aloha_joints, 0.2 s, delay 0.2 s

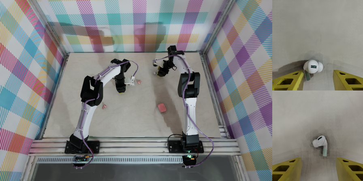R joints 5 144 128 -61 -27 -70, 530 -184 42, 17 47 -87, 97 -22 7, 41. L joints -28 138 119 -75 2 53, 394 93 20, -9 2 -100, -98 -17 9, 35. Camera -150 -24 942, 50 1 -87, 0 -100 -1
[-0.492, 2.417, 2.070, -1.305, 0.029, 0.924, 0.38, 0.088, 2.517, 2.237, -1.059, -0.467, -1.216, 0.44]

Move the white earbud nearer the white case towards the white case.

[-0.491, 2.420, 2.058, -1.252, 0.029, 0.925, 0.36, 0.085, 2.516, 2.235, -1.054, -0.463, -1.215, 0.44]
